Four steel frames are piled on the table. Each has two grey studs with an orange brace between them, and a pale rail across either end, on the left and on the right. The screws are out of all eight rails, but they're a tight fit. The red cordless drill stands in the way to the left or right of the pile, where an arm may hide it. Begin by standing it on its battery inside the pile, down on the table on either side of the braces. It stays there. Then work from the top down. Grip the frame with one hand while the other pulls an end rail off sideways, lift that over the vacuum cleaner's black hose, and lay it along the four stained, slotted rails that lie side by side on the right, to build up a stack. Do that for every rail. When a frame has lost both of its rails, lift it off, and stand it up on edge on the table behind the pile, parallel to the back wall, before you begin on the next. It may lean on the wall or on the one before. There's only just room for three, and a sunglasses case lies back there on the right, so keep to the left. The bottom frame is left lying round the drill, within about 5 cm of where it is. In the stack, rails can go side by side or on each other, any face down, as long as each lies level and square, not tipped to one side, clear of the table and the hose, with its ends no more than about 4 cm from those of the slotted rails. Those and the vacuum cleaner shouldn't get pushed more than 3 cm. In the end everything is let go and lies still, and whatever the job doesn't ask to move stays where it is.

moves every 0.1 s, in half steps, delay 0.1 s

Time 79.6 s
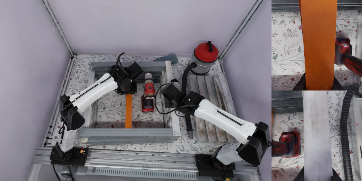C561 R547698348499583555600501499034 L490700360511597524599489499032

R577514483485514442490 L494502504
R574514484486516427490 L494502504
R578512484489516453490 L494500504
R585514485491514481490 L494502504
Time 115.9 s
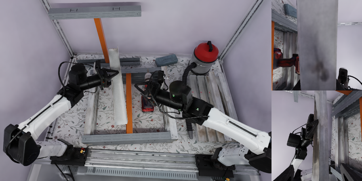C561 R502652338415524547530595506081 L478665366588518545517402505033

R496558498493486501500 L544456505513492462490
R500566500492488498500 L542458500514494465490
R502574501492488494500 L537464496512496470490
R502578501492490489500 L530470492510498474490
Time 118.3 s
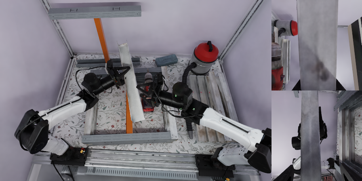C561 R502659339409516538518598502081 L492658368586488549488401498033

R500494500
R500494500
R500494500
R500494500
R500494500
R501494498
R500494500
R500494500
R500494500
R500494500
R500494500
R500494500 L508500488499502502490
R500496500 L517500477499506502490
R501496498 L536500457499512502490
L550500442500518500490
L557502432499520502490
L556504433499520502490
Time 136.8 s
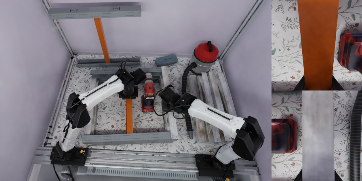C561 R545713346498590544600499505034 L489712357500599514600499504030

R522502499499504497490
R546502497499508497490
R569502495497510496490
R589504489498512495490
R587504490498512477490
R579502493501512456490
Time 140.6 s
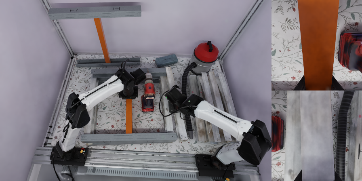C561 R557713345504590544600493506033 L489712357500599514600500502030

R518500500504510460490
R497496501506504450490 L504498500
R505490504508504479490 L504498500
R523484507508506506490 L504498500
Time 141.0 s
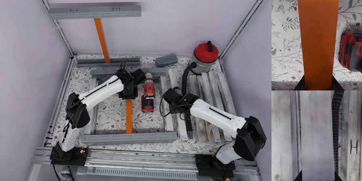C561 R558715344519589541598478503033 L488712357500599514600500503030

R534480507508508517490 L504498500
R532476506506506525490 L504498502
R515474505505502531490
R508480502503498537490
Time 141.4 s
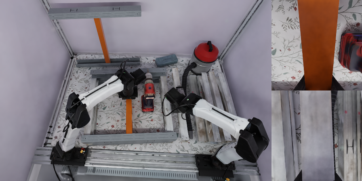C561 R562714345517589542598482498033 L488712357500599514600500503030

R507482499501496531490 L504498500
R500486500502496523490 L504498500
R493488501504494515490 L504498500
R493494501504494511490
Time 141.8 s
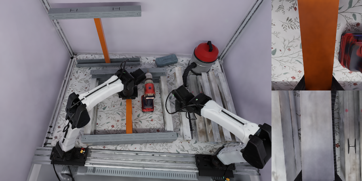C561 R564712345507591542600493497033 L488712357500599514600500503030

R496494500503494508490
R497494501503496508490
R499492502503496508490
R499492502504498506490
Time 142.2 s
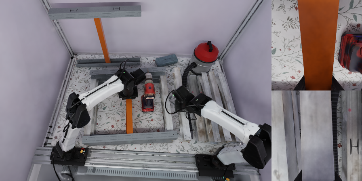C561 R563712344505591541600495499033 L488712357499599514600500506030

R500492504
R498496504
hold
hold
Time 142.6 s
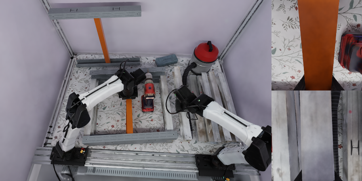C561 R563711345502590543600498499033 L488712357499599514600500506030

hold
hold
R503494499 L497482512502500496490
R504486500 L494466522503496493490
R505476498 L486446540504490486490
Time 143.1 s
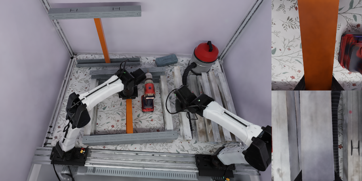C561 R563711345502590543600498499033 L488712357500599514600500506030

R505468498 L476428555506484483490
R503468499 L478438547506486487490
R504446502 L471434539511488490490
R505430503504498500490 L468434525514490493490
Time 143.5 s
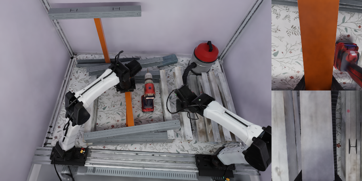C561 R564710344503591542600497499033 L486704365506599516599492513030

R508422502 L464420510520496494490
R511422501 L462392506530498492490
R512434497 L457372506539500492490
R520442494 L453352502546500491490
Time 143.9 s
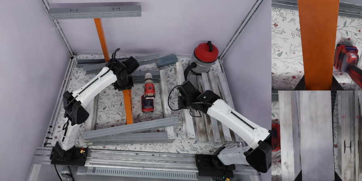C561 R564701345502590544600498500033 L483700366506598518599491515030

R525446494 L449350500549500490490
R527446495 L451364501547500493490
R527442495499500497490 L452374504546502495490
R525440494 L456378508546502495490
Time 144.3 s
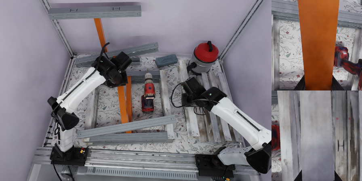C561 R568695345503590544600497499033 L477683365510594533598485512030

R525442494 L457382506546502495490
R532452493501498498490 L457374506549502494490
R539460492 L455368506552500493490
R541466493501498498490 L456366508553500492490
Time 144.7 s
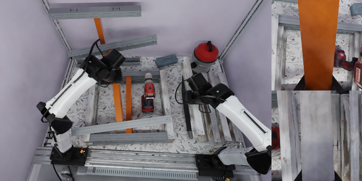C561 R572689346504590544600496498033 L472672364511589544598484508030

R542466495 L458362509554500492490
R541468497501498498490 L459358512555500491490
R537468497 L461356513556498489490
R534474498 L461346517561498489490
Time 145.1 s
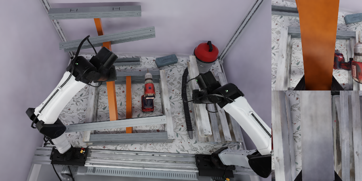C561 R580687345506590543600495497033 L467661363512583555599483504030

R531480499503498499490 L458336520564498486490
R521484499 L465356519558496485490
R519492498 L466356521556494484490
R521502499 L462352529560492484490
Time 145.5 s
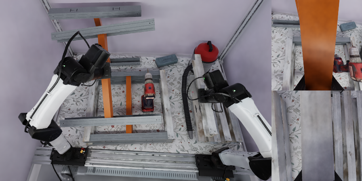C561 R585685346507589545600494496033 L463651363514575565599483498030

R529508498 L458340538565492484490
R522508499 L461358535560492484490
R516504503 L462352533561490482490
R508510506 L462342539566490482490
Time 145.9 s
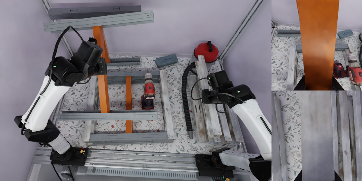C561 R590686345508590543600493496033 L460643365514567573599484495030

R504510506 L469356534560490482490
R506516507 L463344542566490482490
R498508508 L465356532560488482490
R500508509 L466352530560490480490
